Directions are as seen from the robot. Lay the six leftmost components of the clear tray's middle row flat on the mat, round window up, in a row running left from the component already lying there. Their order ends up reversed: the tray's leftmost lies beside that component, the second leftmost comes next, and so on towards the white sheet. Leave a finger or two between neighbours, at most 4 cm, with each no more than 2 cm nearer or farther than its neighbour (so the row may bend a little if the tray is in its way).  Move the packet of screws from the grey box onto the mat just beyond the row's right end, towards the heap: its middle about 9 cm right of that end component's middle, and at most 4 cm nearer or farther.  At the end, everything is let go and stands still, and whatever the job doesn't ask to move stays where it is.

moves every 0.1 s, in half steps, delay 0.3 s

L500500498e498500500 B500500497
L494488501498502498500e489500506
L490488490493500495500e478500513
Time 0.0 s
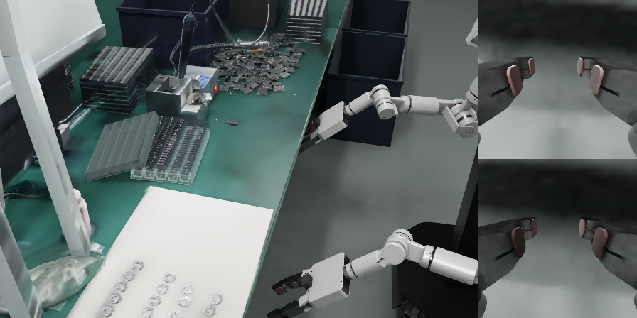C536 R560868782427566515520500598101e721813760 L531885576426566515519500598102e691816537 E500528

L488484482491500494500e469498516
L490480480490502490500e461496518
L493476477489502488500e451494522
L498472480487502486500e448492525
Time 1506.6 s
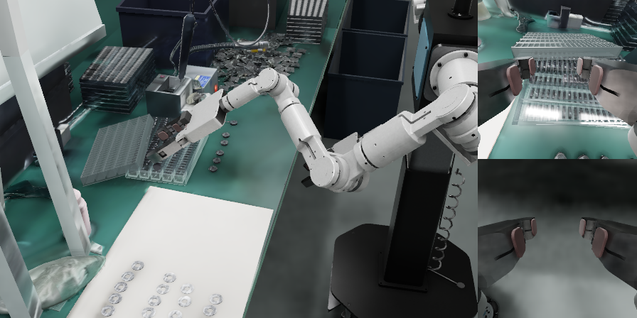C536 R576900771427567515520499598101e710772723 L436773642423562514514495599101e560740563 E500528

L504498501
L504500499500500502500
L506500499
L506502499500500502500
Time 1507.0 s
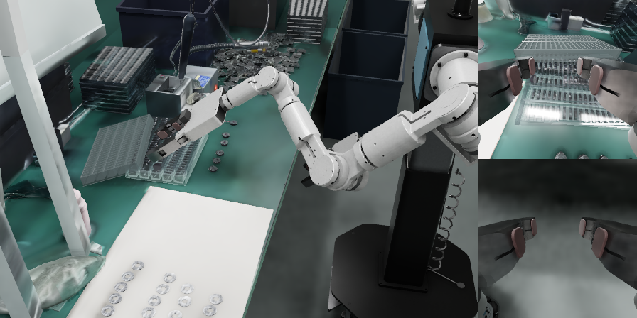C536 R576900771427567515520499598101e710772723 L436772642422561513514496599101e560740563 E500528

L504500499
L506500499500500502500
L506500499
L504502499
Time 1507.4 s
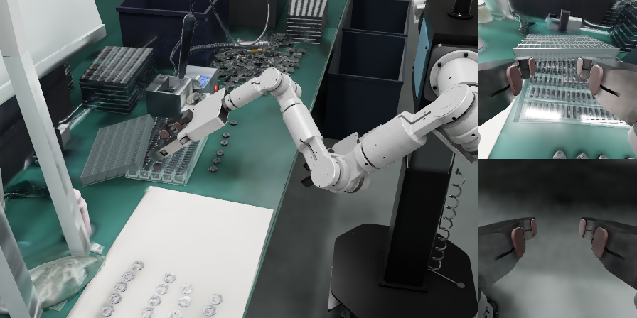C536 R576900771427567515520499598101e710772723 L437773642422560514514496599101e561742562 E500528

hold
hold
hold
hold
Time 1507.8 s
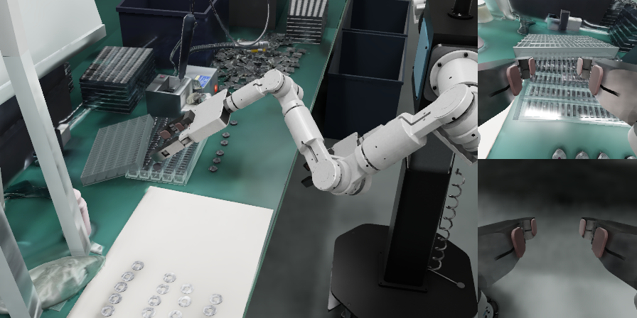C536 R576900771427567515520499598101e710772723 L438773642421560514514495599101e562743562 E500528

L500502500
L500504500
L500506500
L500504500
L500504500
L500506500
L500506500
L500506500
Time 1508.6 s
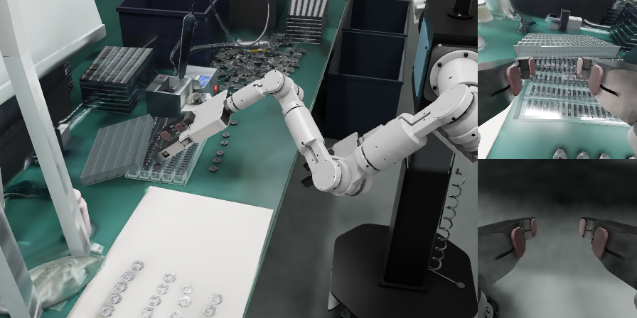C536 R576900771427567515520499598101e710772723 L438774642421560514514495599101e562743562 E500528

L500504500
L502506500
L500506500
hold
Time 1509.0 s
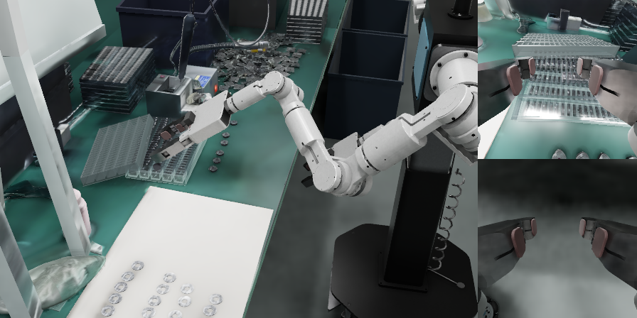C536 R576900771427567515520499598101e710772723 L438774642421560514514495599101e562744562 E500528

L500504500
L500506500
hold
hold
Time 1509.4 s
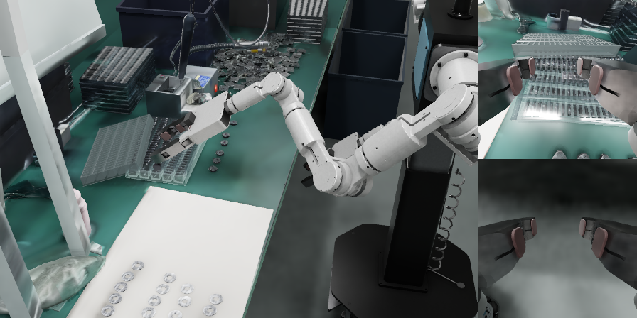C536 R576900771427567515520499598101e710772723 L438775642421559514514495599101e563744561 E500528

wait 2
L499504496
L497504495500500498500
L497504496499500496500
L496502501499500494500
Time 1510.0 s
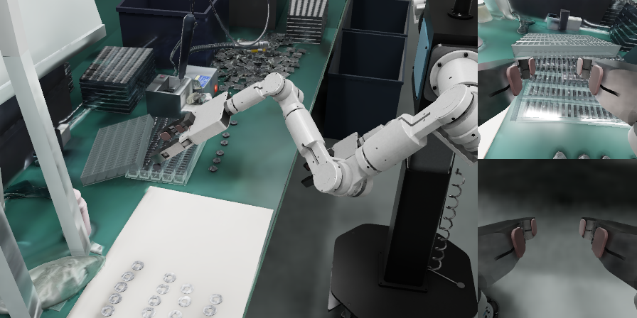C536 R576900771427567515520499598101e710772723 L438775642420559514514495599101e562744561 E500528

L496500501
L496498501499500496500
L496500501
L496500501499500496500
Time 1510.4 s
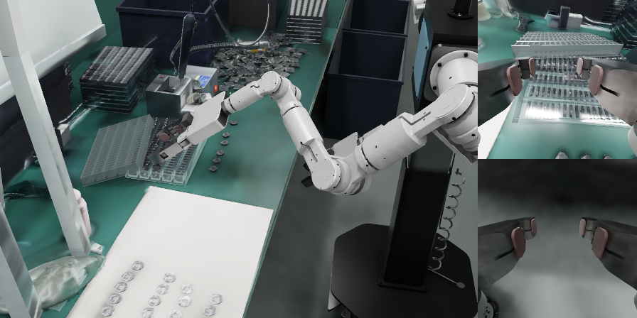C536 R576900771427567515520499598101e710772723 L437775642422562514515496599101e561742562 E500528

L498502500
L496500501
L496502501
L498502502e493490495
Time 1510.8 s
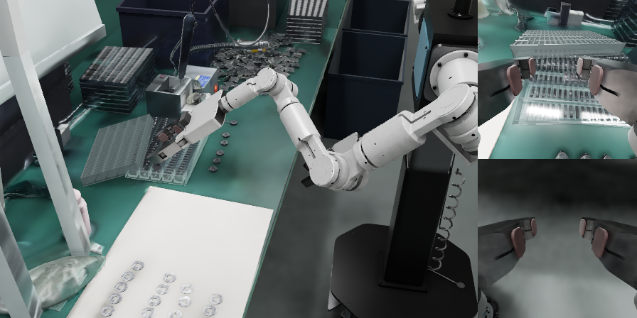C536 R576900771427567515520499598101e710772723 L436776642424564513515497599101e560740563 E500528

Le493492495
hold
L500498500
L502498500
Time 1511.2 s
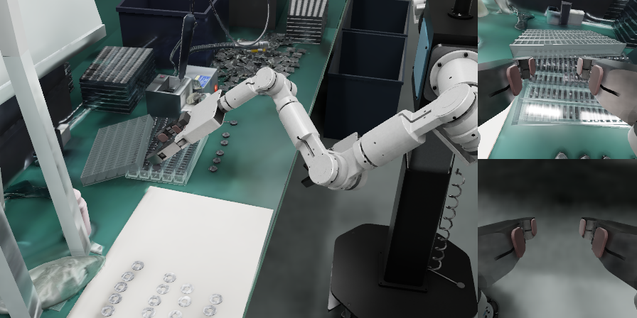C536 R576900771427567515520499598101e710772723 L436776642424564513514496599102e559739563 E500528

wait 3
L498502500
hold
L500500500
L500500500
L499494496
L500494500
